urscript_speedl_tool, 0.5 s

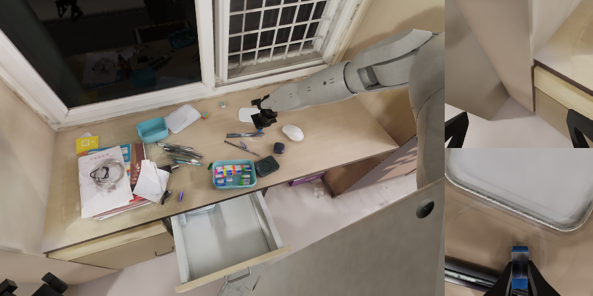R 181 840 664, -8 97 23, 94 0 34, 14. L -513 712 -9, -69 60 39, 57 12 82, 89. Base. Head -57 57. Camera 866, 0 84 54, 100 0 0

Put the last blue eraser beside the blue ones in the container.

speedl(in_tool([-0.010, -0.040, -0.148, 0.08, 0.02, -0.31]), a=5) # right
rq_move(230) # right
speedl(in_tool([0.000, 0.000, 0.000, 0.00, 0.00, 0.00]), a=5) # left
rq_move(3) # left
set_base([0.000, 0.000, 0.000])
set_head([0.00, 0.00])
